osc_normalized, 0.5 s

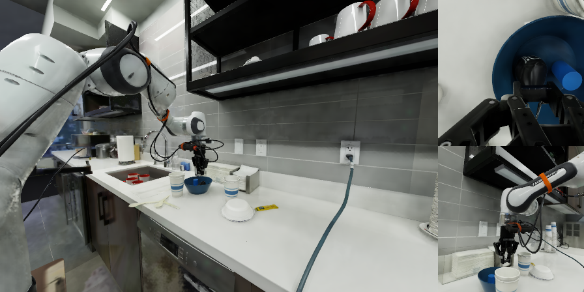R 645 193 126, 3 -2 -100, 6 100 -2, 32. Camera 111 -438 359, 74 67 -9, 67 -74 0

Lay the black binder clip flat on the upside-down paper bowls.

[-0.030, -0.342, 0.067, 0.008, 0.001, 0.000, 1.00]
